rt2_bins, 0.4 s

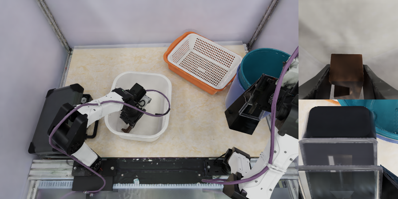R 174 -333 365, 80 -3 -60, -21 -95 -23, 63. L 204 141 59, 9 -9 -99, -62 -79 2, 31. Camera -164 14 968, 48 3 -88, 0 -100 -4

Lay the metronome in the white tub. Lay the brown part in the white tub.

0 151 159 138 148 139 148 188 128 128 127 128 128 127 101
